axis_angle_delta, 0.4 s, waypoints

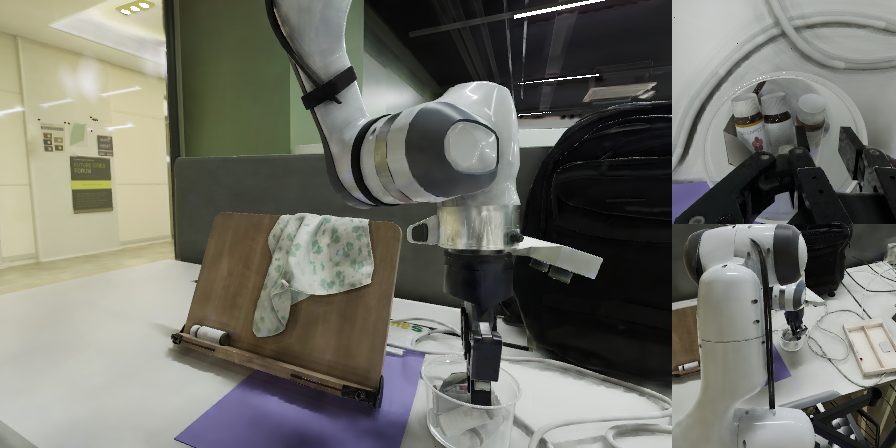R 500 -309 74, -6 -7 -100, -97 -21 7, 30. Camera 82 -327 316, 89 44 -12, 45 -89 1

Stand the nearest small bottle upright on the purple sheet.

position: 0.3 0.0 -1.4; rotation: 0.36 -0.90 -0.26 1.4; gripper: 3.0
